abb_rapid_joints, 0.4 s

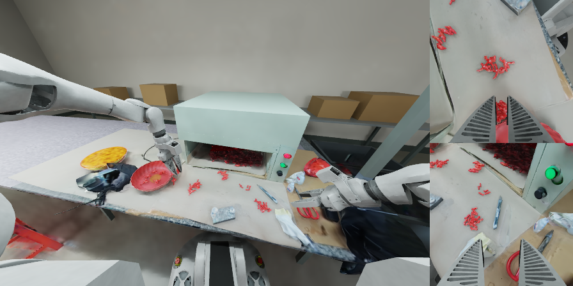R joints -113 -49 48 -138 23 -66 55, 225 -359 98, 46 33 -82, 58 -82 0, 72. L joints -48 46 142 -86 -29 -11 -57, 392 233 110, 0 -19 -98, -85 52 -10, 21. Base. Camera -119 25 594, 87 0 -50, 0 -100 0
T_ROB_R: MoveAbsJ [-112.9,-49.3,48.1,-138.1,22.5,-66.1,55.3], vmax, fine, tool0;
T_ROB_R: g_MoveTo 71.9;
T_ROB_L: MoveAbsJ [-48.2,46.1,142.3,-85.7,-29.0,-11.2,-57.5], vmax, fine, tool0;
T_ROB_L: g_MoveTo 21.4;
Set_base [0.0,0.0,0.0];

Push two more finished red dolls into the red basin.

T_ROB_R: g_MoveTo 71.5;
T_ROB_L: MoveAbsJ [-43.7,52.2,140.7,-72.6,-45.1,2.3,-58.2], vmax, fine, tool0;
T_ROB_L: g_MoveTo 16.0;
Set_base [-0.1,0.1,0.0];
